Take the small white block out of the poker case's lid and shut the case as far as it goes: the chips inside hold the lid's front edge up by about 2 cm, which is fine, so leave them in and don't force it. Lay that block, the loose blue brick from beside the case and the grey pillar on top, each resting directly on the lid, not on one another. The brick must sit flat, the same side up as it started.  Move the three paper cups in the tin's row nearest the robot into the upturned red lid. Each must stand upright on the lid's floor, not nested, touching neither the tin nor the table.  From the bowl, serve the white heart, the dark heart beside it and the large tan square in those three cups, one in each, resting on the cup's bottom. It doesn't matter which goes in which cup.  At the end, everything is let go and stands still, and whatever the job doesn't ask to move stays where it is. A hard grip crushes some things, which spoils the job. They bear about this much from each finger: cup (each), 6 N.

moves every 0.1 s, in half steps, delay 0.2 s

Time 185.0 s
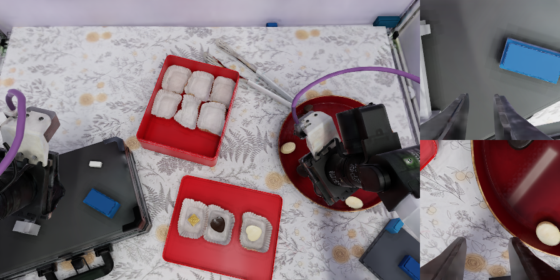C570 R558658285484595525582499558032 L434634280512585551597500477017

R515486492501496506500
R515486492501496506500
R515486494501496506500
R511486493501496506500
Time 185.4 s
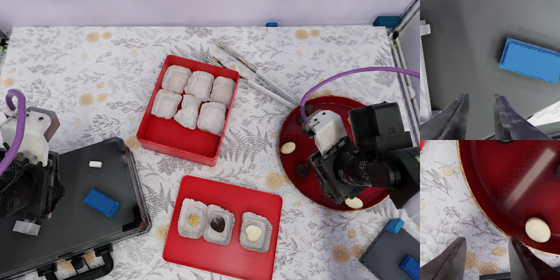C570 R561658286483595525581499558032 L434634280512585551597500477017

R504486493501496506500
R499486492503496505500
R496486492503496505500
R496486492503496505500
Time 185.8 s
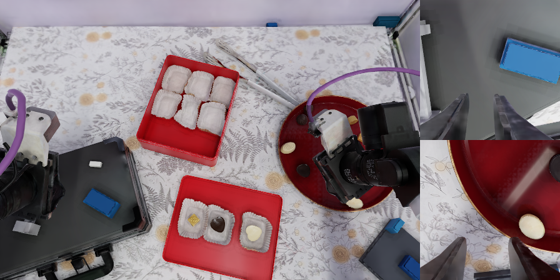C570 R564658286483595525581499558032 L434634280512585551597500477017

R498486493503498505500
R498486493
R498492493
R498498496
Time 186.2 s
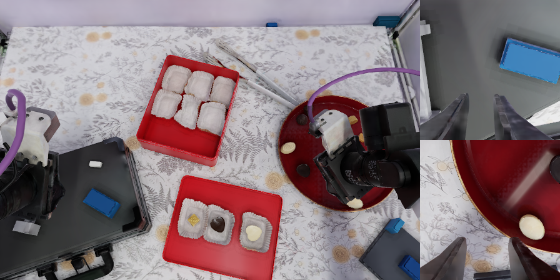C570 R563657286482595526581499559032 L434634280512585551597500477017

hold
hold
hold
hold
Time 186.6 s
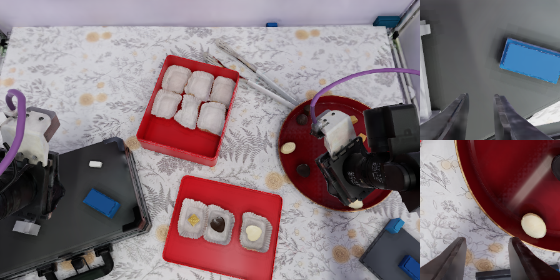C570 R563656285480594526580500559032 L434634280512585551597500477017

hold
hold
hold
hold
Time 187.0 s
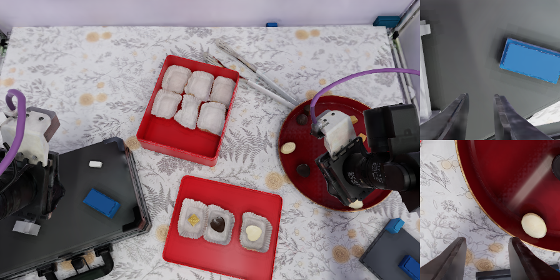C570 R563656285480594526580500559032 L434634280512585551597500477017

hold
hold
hold
hold
